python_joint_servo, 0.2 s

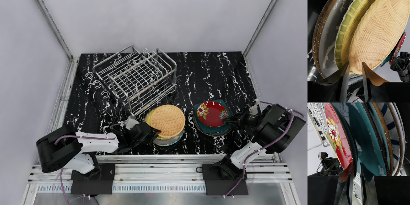R joints -45 98 48 -51 -56 -12, 237 -343 83, 50 66 -56, -35 -43 -83, 7. L joints -63 81 26 11 -18 -106, 180 7 65, 59 -47 -66, 51 -41 75, 21. Camera -169 11 963, 50 1 -86, 0 -100 -1
right.servo_j([-0.784, 1.719, 0.846, -0.895, -0.985, -0.216])
right.gripper.move(0.007)
left.servo_j([-1.093, 1.409, 0.448, 0.190, -0.306, -1.848])
left.gripper.move(0.021)

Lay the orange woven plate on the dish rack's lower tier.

right.servo_j([-0.798, 1.700, 0.862, -0.937, -1.041, -0.230])
right.gripper.move(0.000)
left.servo_j([-1.096, 1.410, 0.446, 0.179, -0.318, -1.846])
left.gripper.move(0.020)
